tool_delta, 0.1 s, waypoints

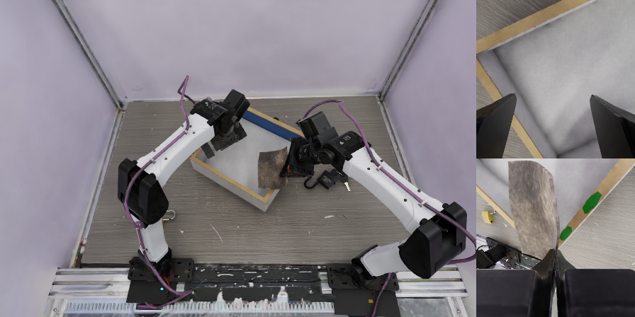R 97 745 415, -46 82 34, 86 50 -3, 2. L -88 755 528, -19 85 48, 85 -11 52, 86. Camera 939, -4 85 53, 100 5 0

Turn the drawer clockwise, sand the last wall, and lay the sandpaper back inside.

R501501501499500500498 L470457485519504476501
